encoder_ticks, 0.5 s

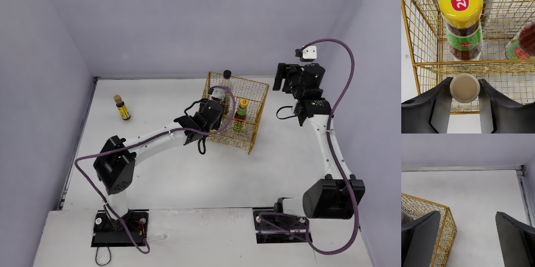R joints -3 78 77 -15 0 0, 437 -322 325, 96 -4 -28, -4 -100 1, 68. L joints -52 106 85 -15 -27 -17, 372 -51 173, 81 -28 -52, -33 -94 -1, 28. Camera -168 2 950, 51 -1 -86, -1 -100 0
2015,2938,2918,1880,2047,2045,68,1453,3259,3017,1882,1738,1850,28

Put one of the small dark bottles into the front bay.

2015,2938,2918,1880,2047,2045,68,1453,3266,3028,1867,1734,1849,0
